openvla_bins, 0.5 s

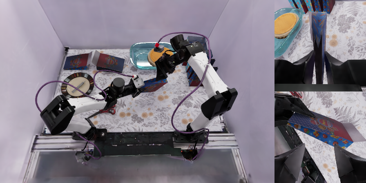R 122 -90 833, -65 28 71, 51 -54 68, 66. L 38 -27 894, 88 -28 39, 40 88 -26, 24. Camera 942, 1 -49 -87

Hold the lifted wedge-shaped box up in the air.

95 111 129 92 155 185 185 102 122 125 157 85 80 0
